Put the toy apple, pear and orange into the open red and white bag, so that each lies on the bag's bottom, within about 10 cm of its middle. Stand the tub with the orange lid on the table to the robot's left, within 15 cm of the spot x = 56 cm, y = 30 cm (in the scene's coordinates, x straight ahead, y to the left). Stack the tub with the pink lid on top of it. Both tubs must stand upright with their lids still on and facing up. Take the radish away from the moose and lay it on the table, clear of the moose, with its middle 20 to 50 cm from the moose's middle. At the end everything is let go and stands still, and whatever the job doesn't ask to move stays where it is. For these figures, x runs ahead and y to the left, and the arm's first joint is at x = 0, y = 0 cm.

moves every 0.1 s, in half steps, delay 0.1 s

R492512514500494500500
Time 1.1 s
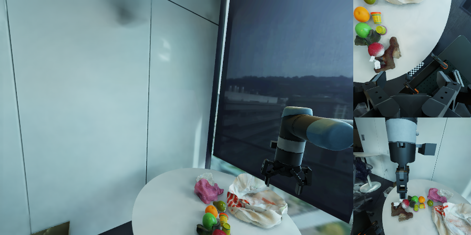C508 R605577372502600503591500459085

R483522527500490500500
R465548558498478501500
R455566577496470500500
R444584594496462500500
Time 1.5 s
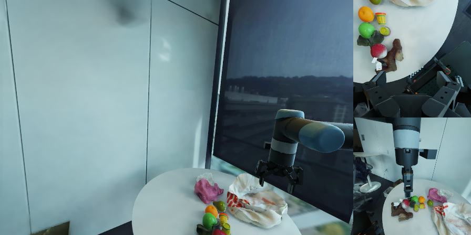C508 R601583381501600503595500470085

R442586598496462500500
R440586599498462501500
R441586601496460500500
R440586599497460499500
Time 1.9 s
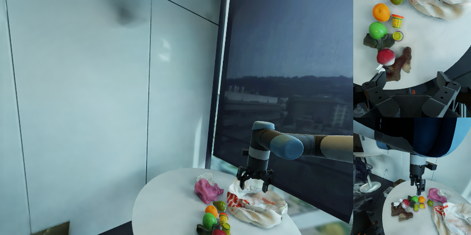C508 R590599400500600502600500493085

R441586601496462500500
R441590596498466501500
R443592595498470501500
R444600590497478499500
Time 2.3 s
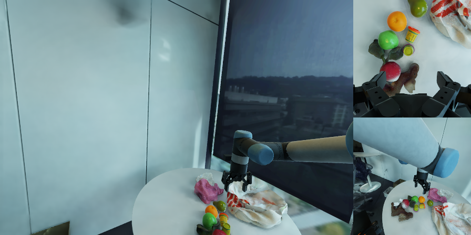C508 R580614418500600501599500516085

R448602588497484499500
R450608584497492499500
R453610580
R458614569
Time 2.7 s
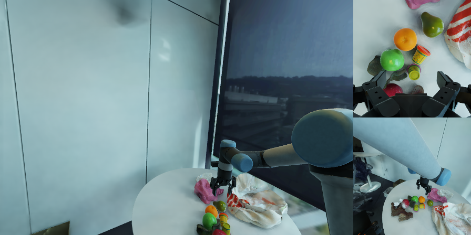C508 R571633434500600500597500522085

R464616559
R474608537
R483602523
R492578507
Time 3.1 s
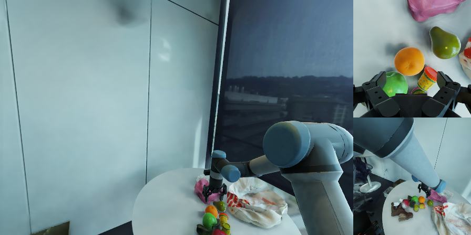C508 R566652443500600500597500522085

R496562500
R500532496
R499520494
R499508494
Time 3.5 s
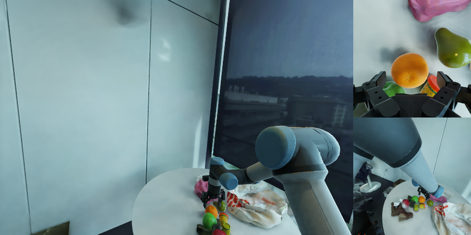C508 R566658444500600500597500522085

R499508494
R499506494
R499506494
R500504496
R500504496
R501502497
hold
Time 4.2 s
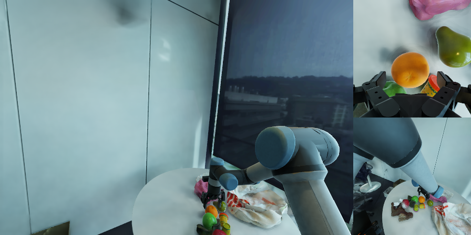C508 R565659443500600500597500522085

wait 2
R497518499
R497534499
R497544499
R500542500
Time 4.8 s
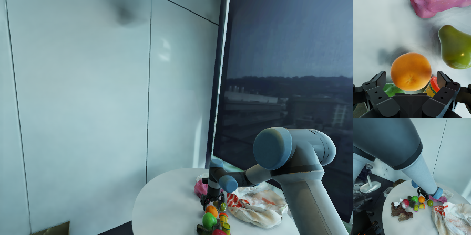C508 R565664443500600500597500522085

R500534500
R500526500
R500512500
R500506500
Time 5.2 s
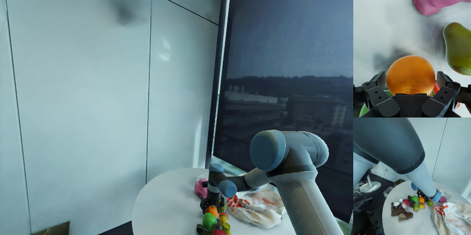C508 R565669443500600500597500522085

R500498500500498500460
R500496500501498502460
R500496500500500500460
R498496501500500500460
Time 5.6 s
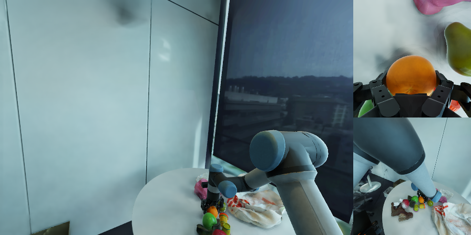C508 R565669443500600500597500523069

R498498501500500500460
R498498501501500502460
R501498502500500500460
hold
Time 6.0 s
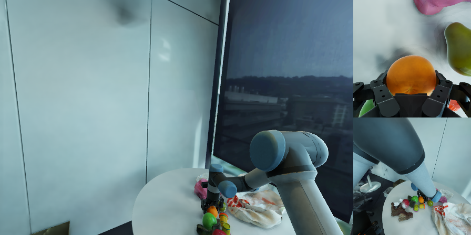C508 R565669443500600500597500523069

hold
hold
R498478501
R500458500
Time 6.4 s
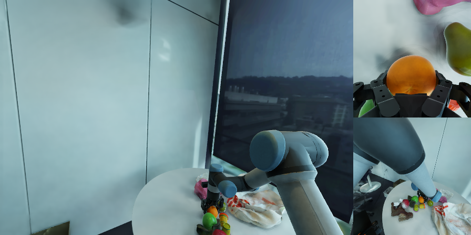C508 R565668442500600499597500523069

R501414502
R501384502
R521368509503504501490
R543372515503506501490
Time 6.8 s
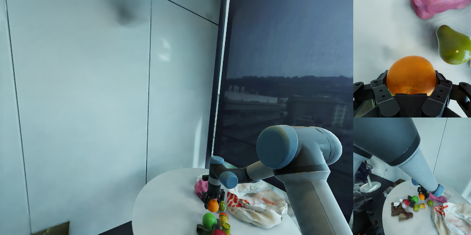C508 R565654442500600499597500523069

R587408526503512501490
R615436531500516500490
R640468535500520500490
R643476536500520500490
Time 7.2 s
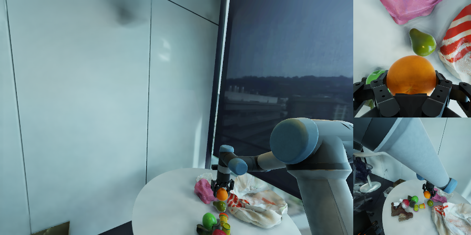C508 R584639447500600499599500514069

R645484537502520499490
R647484536502522499490
R635484534502520499490
R624484530500518500490
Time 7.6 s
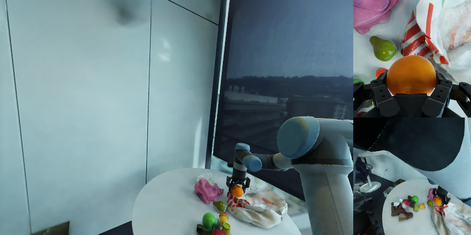C508 R610637453500600500600500501068

R589490522500512500490
R566492516500508500490
R530496509
R515498506
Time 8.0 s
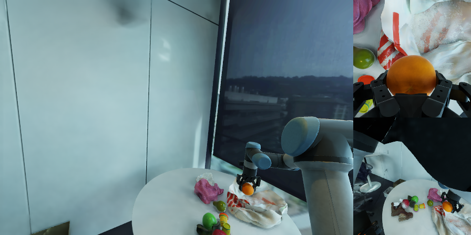C508 R623635456500600500600500495068

hold
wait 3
R518502513500508500490
R535506522500516500490
R571512546500532500490
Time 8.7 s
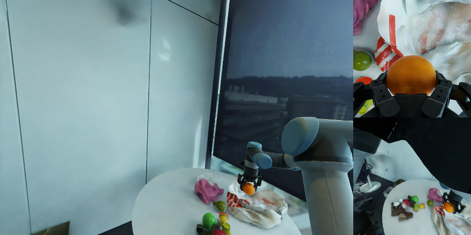C508 R625636458500600500600500491068

R594518560500542500490
R615520576500552500490
R619522576500554500490
R606532570500548500490
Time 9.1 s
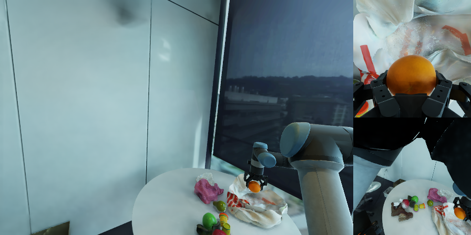C508 R644639470500600500593500462068

R594542560500542500490
R557574537500526500490
R534596520500516500490
R509604504
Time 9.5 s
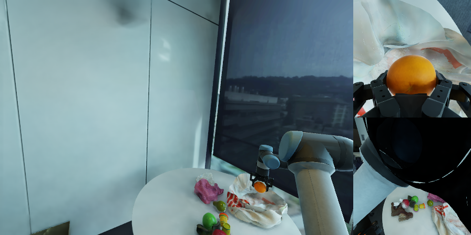C508 R656651478500600500584500445068

R505590502
R501570497
R501556497
R501538497
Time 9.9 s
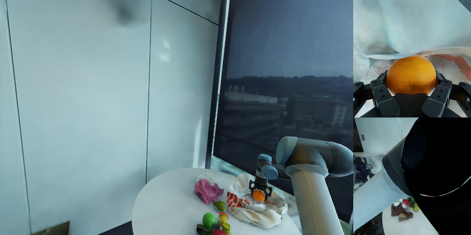C508 R657664479500600500583500444068

R499530498
R499516498
R499510498
R501504497
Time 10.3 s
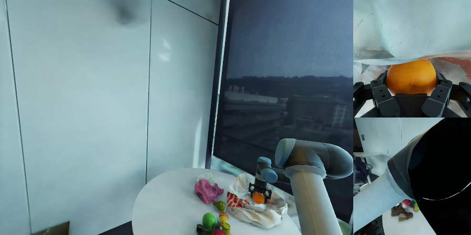C508 R657668479500600500583500444068

R499502498
R499502498
R499502498
R499502498
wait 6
R499502498500500500515
R499502498500500500515
R499502498500500500515
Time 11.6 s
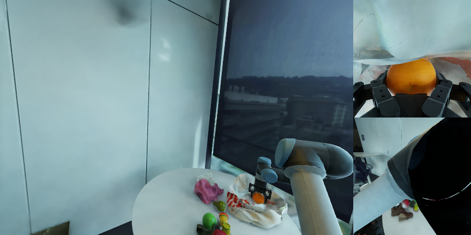C508 R657668479500600500583500444070

R499500498500500500511
hold
hold
hold
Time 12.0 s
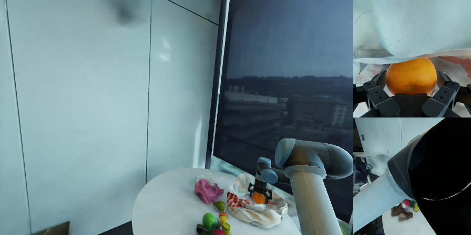C508 R657668479500600500583500444083

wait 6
R501476502
R500454500
R500408500
R501376502
R483370498500488500500
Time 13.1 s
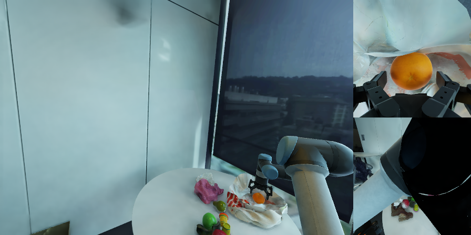C508 R657655478500600500583500444083

R466388491500478500500
R421438477500454500500
R391472468500440500500
R359506459500422500500
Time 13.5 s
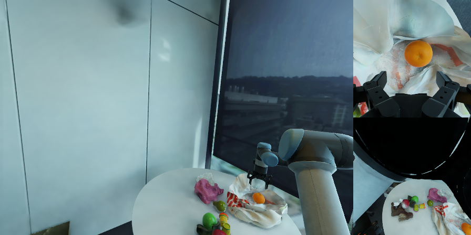C508 R645642475500600500594500465083

R354510459500418500500
R348516455500416500500
R349516457500416500500
R350516454500416500500
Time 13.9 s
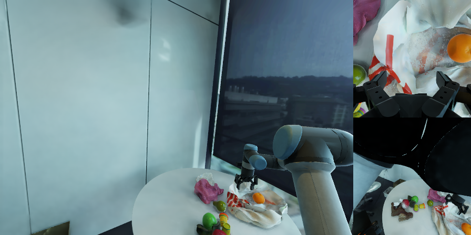C508 R619644467500600500599500516083

R351516456500416500500
R356522458500420500500
R362528459500422500500
R400552470500444500500
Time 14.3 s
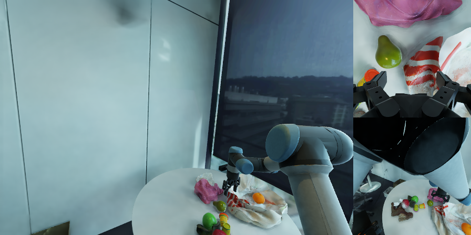C508 R592648460500600500578500563083

R433576477500462500500
R472580490500486500500
R487566493498492501500
R498538496
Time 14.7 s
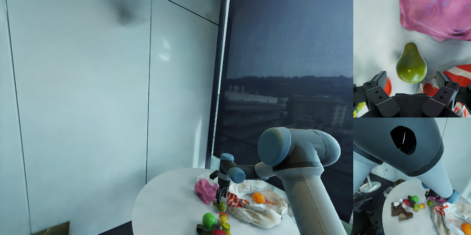C508 R584659457500600501567499574083

R498520496
R499508498
R499506498
R499506498
R499506498
R499504498
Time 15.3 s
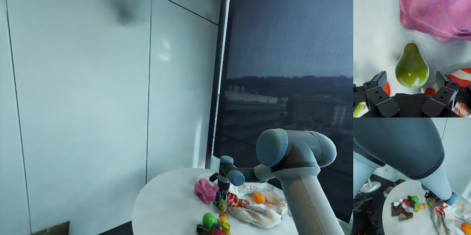C508 R584661457500600500566500575083

hold
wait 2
R500514500500500500494
R500528500500500500494
R500536500500500500494
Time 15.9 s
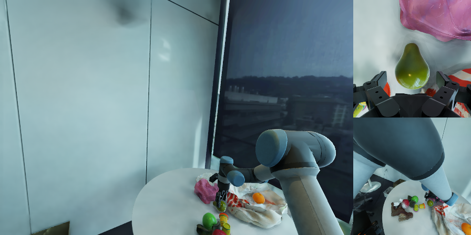C508 R584664457500600500566500575078

R501534497
R501528497
R501524497
R499512498
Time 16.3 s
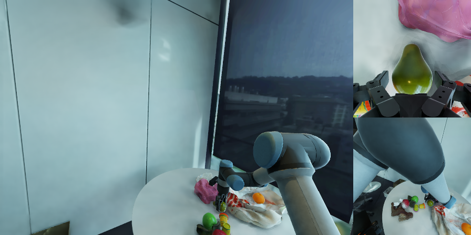C508 R584669457500600500566500575077

R499506498
R499500498500500500460
R502496499500500500460
R502496499500500500460
